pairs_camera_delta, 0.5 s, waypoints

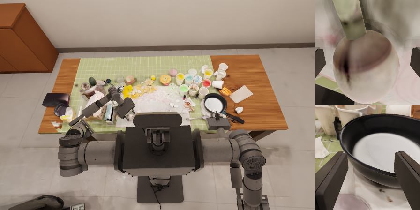R 425 59 1260, 0 -64 77, 100 -2 -2, 37. L -216 93 1351, 31 64 71, 62 -70 36, 70. Camera 1255, -2 -47 -88

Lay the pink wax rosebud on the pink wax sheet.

R: rotation rx=-0.1 ry=-0.4 rz=+0.5 grip=+1 | L: position x=+2 y=-1 z=-2 rotation rx=-0.1 ry=+0.0 rz=+0.1 grip=-30
